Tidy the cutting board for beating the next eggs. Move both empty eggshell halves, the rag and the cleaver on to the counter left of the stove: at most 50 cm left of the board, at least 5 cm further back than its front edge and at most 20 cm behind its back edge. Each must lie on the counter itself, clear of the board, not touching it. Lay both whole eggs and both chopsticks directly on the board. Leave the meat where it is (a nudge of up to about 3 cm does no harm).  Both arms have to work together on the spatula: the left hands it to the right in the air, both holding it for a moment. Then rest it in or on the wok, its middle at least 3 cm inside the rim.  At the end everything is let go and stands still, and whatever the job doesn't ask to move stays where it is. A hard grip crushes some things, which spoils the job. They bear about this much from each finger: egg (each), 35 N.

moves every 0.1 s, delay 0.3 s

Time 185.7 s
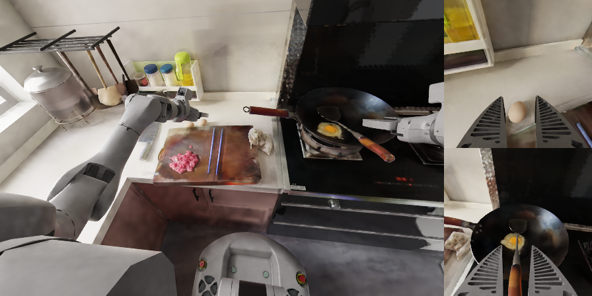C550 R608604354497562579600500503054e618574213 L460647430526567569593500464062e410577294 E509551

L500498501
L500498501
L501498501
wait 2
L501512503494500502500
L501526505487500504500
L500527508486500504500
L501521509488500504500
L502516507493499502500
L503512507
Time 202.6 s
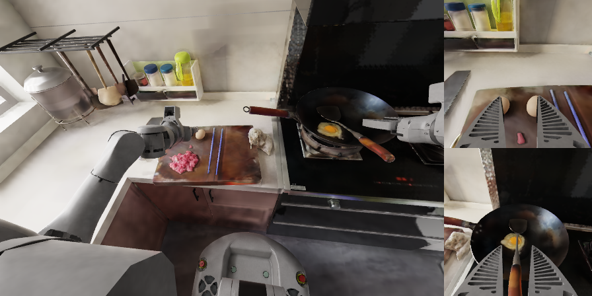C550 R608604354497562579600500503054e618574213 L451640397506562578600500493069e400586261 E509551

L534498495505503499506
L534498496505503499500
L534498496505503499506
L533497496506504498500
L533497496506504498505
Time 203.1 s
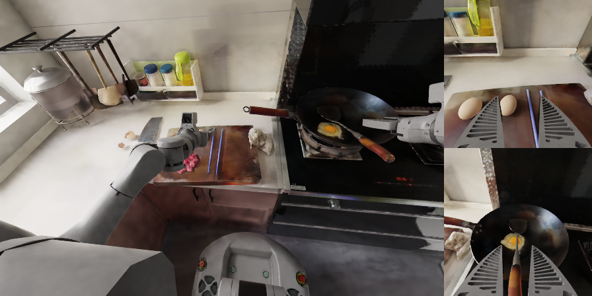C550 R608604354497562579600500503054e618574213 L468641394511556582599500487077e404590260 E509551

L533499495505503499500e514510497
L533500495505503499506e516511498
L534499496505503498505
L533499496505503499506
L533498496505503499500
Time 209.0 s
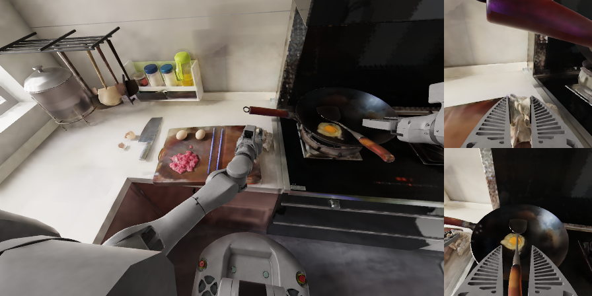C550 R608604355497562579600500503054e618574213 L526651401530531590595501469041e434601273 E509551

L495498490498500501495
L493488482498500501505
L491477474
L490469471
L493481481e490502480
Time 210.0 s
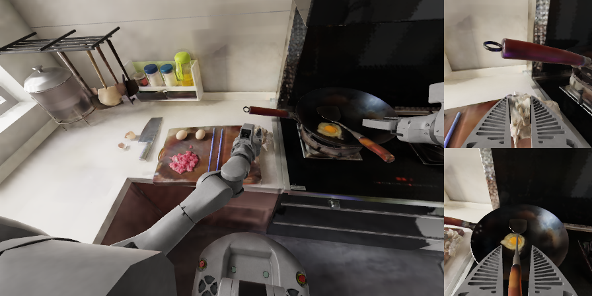C550 R608604355497562579600500503054e618574213 L522641391529533590595501468040e427601265 E509551

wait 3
L494489483
L489478467
L484472460
L483471460499499500500
L479466466498495500500e492499469
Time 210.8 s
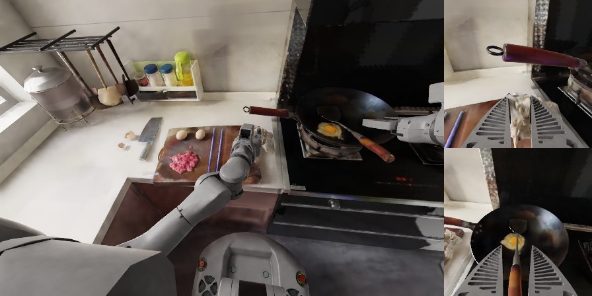C550 R608604355497562579600500503054e618574213 L521637387529533590595501469040e426601261 E509551

L477463471497493499500
L473471482497494499500
L470483491497495499500
L470490495498496499500e498499479
L470494497498496499500e497497478
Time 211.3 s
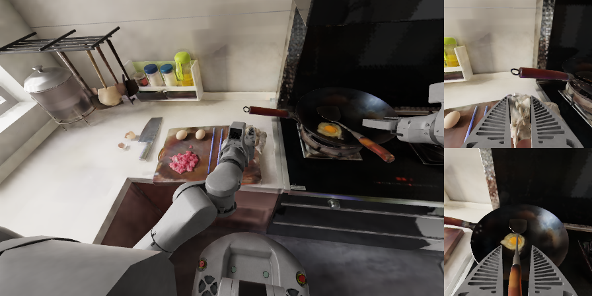C550 R608604355497562579600500503054e618574213 L509620372522535591597501476040e419600248 E509551

L468498499498497499500
L470499500498497499500
L469500500
L468501501499498500500
L470502501499498500500e493494486
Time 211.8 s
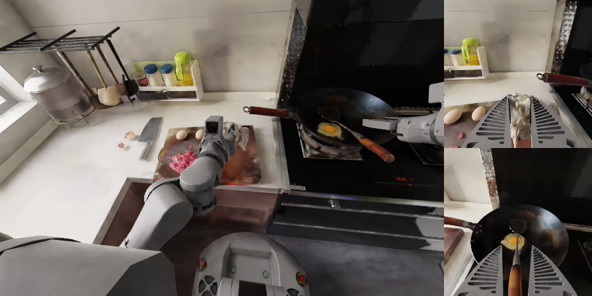C550 R608604355497562579600500503054e618574213 L493615372516537592599499483040e417599240 E509551

L470501502498497499500e497496486
L468502503498496499500
L470502503498497499500
L470502503498497499500
L469502503498497499500
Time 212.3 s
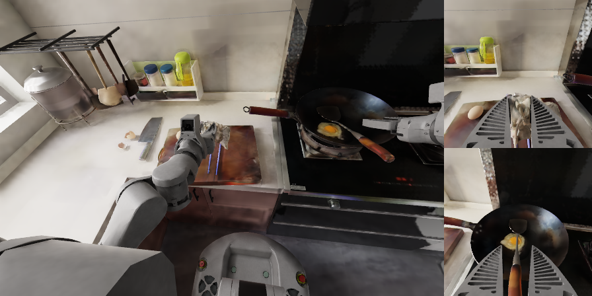C550 R608604355497562579600500503054e618574213 L473614374510539592599499490040e411595232 E509551

L470502503499497499500
L470502503499497499500
L468503504498497499500
L469504504498497499500
L469504504498497500500
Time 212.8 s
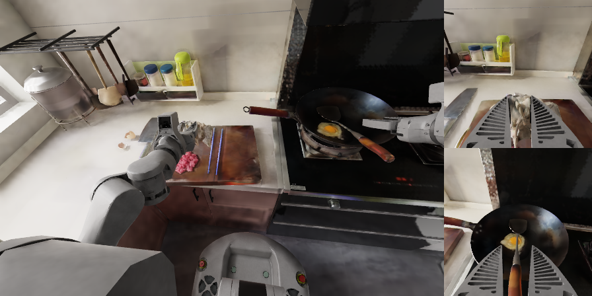C550 R608604355497562579600500503054e618574213 L456614376504540591600499496040e409593228 E509551

L467504504498496499500
L469503504498497499500e503501497
L469502505498497499500
L467502505498496499500
L469502505499496499500
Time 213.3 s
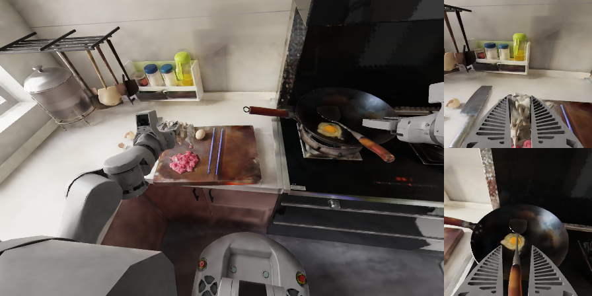C550 R608604355497562579600500503054e618574213 L440615379498542591600499502040e407591226 E509551

L469502506499497499500
L467502506499497499500
L468501506499497499500
L469501506499497499500
L467501506498497500500
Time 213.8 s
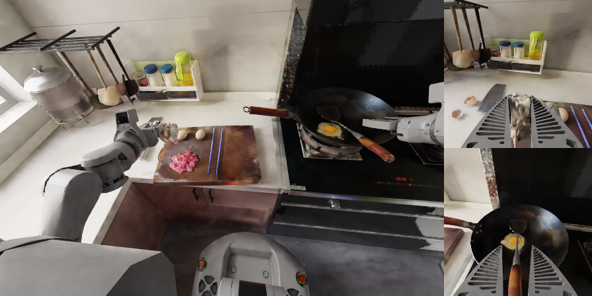C550 R608604355497562579600500503054e618574213 L421615381492545589600498510040e407590226 E509551

L468501506498497500500
L469500507499497499500
L467500507499496499500
L468500506499496499500
L468500507499497499500
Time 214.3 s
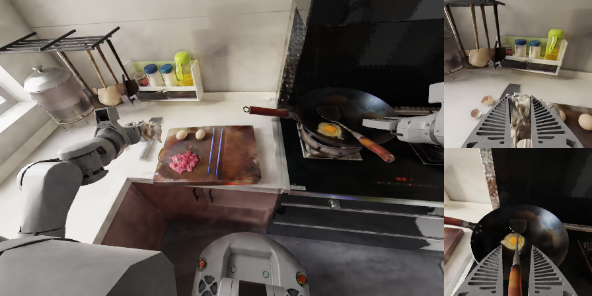C550 R608604355497562579600500503054e618574213 L403615384486547587599499516040e404589229 E509551

L467500507499497499500
L468500507499497500500
L468500507499497499500
L465499507499497499500
L467499507499497499500
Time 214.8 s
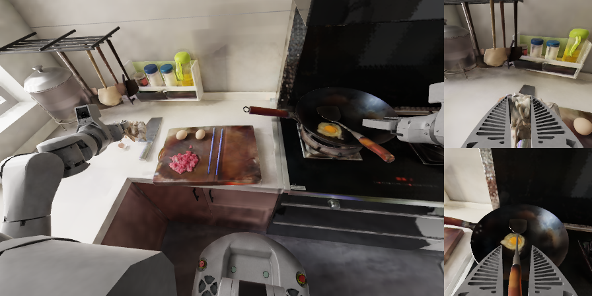C550 R608604355497562579600500503054e618574213 L387616386481549585597498523040e401588232 E509551

L468499507499496500500
L466499507499496500500
L465499507499496500500
L464498506499496500500
L463498507500496500500e487486511
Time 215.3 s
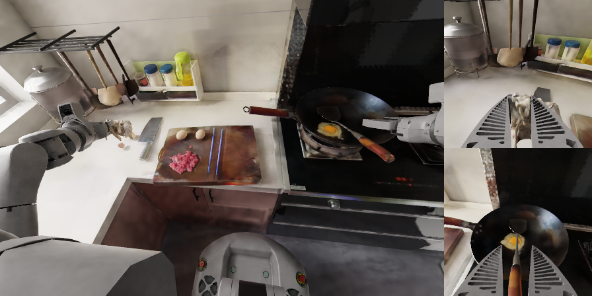C550 R608604355497562579600500503054e618574213 L368616389476551583596498529040e396584237 E509551

L464498507500497500500e487486511
L465498507499497500500
L463497507499496500500
L464496507500496500500
L464499507500496500500
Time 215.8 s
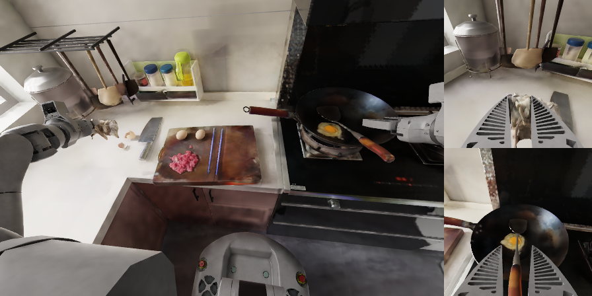C550 R608604355497562579600500503054e618574213 L353617391471552580594499535040e392580242 E509551

L463502508499496500500
L465503508499496500500
L467507507500495500500
L468513507500495500500
L470515506499496500500
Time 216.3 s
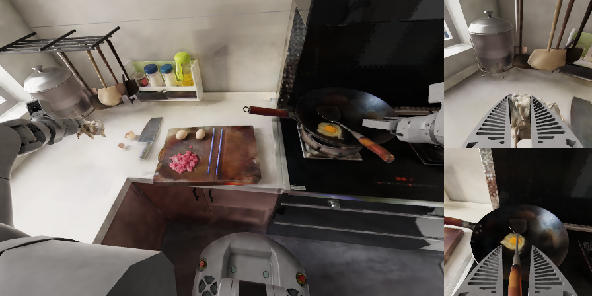C550 R608604355497562579600500503054e618574213 L333619394465555576591499542040e388574250 E509551

L475519506
L479524506
L482527504
L487528503
L493527502
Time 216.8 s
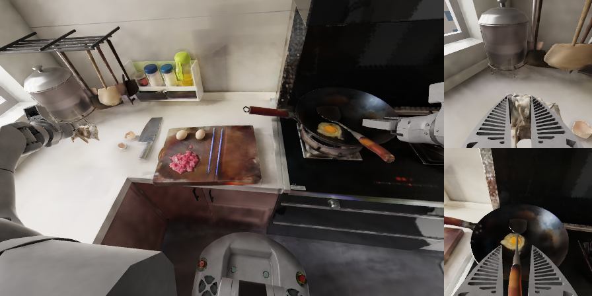C550 R608604355497562579600500503054e618574213 L320628396461556573588500547040e386570257 E509551

L496525502
L498520502
L498515502
L499513502
L500511501
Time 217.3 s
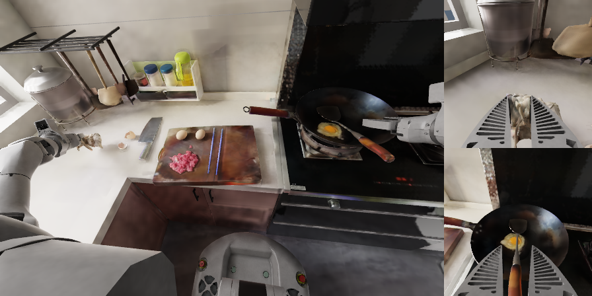C550 R608604355497562579600500503054e618574213 L315642397461556573588500547040e388571262 E509551

L500509501
L500508501
L501508501
L501508501
L501508500
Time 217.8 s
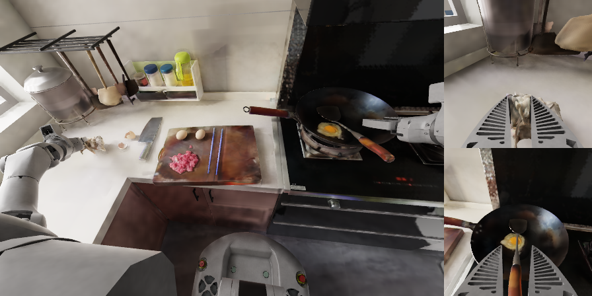C550 R608604355497562579600500503054e618574213 L314647397461556573588500547040e389572264 E509551

L501508500
L502507500
L502505500500500499540
L501503500500500500540
L501502500500500500530
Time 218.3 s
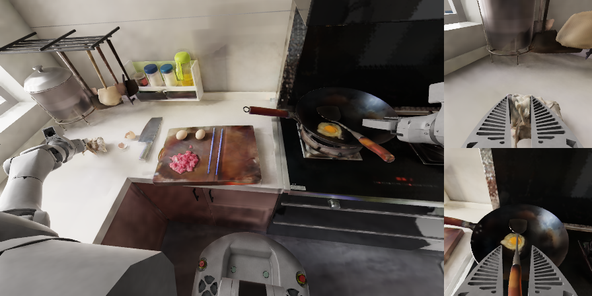C550 R608604355497562579600500503054e618574213 L314650397460555573588500547040e389572266 E509551

L501501501500500500510
L500500501500500500505
hold
hold
hold
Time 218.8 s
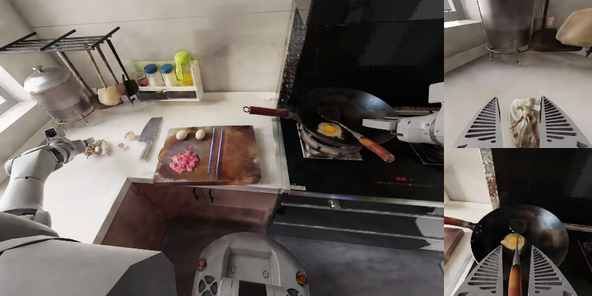C550 R608604355497562579600500503054e618574213 L315651397461556573588500547083e390572266 E509551

hold
hold
hold
hold
hold
